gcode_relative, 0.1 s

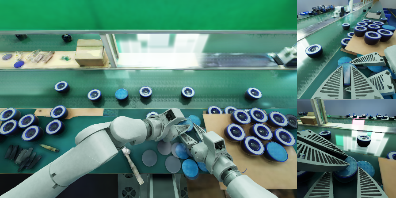R 473 -112 26, 78 26 -57, 32 -95 0, 70. L 484 -102 62, 31 -73 -61, -92 -40 0, 20. Camera 286 63 593, 52 0 -85, 0 -100 0

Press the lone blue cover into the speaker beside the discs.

T1 G91 G1 X0.0 Y0.0 Z0.0 A0.0 B0.0 C0.0 S66.7
T2 G91 G1 X-0.8 Y1.7 Z3.3 A0.0 B0.0 C0.0 S19.7
